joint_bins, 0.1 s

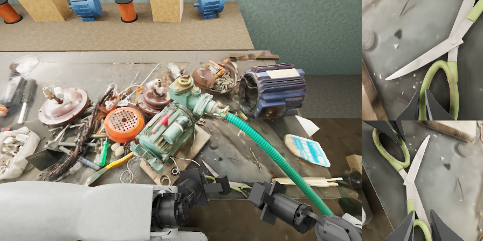R joints 32 -72 12 117 -22 -10 15, 372 -301 51, 49 51 -71, 85 -47 25, 19. L joints 50 23 -100 -103 49 47 -27, 404 -174 21, 43 -44 -79, -90 -25 -36, 7. Camera 321 -110 556, 50 2 -87, 1 -100 -1

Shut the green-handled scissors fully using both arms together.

142 130 117 129 114 130 116 34 128 128 128 128 127 128 128 0
